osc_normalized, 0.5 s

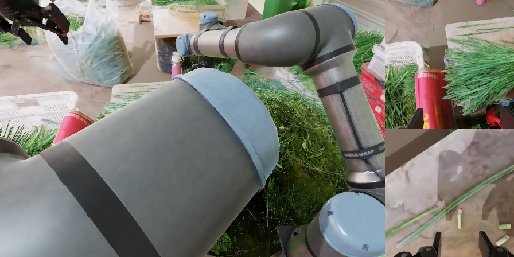R 759 -55 41, 0 0 -100, -42 -91 0, 48. L 375 374 418, 47 1 -88, 1 -100 0, 88. Camera -188 23 658, 72 -1 -69, -1 -100 0

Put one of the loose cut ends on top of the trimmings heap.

[0.039, -0.018, -0.005, 0.002, -0.003, -0.006, 0.49, 0.000, 0.000, 0.000, 0.000, 0.000, 0.000, -1.00]
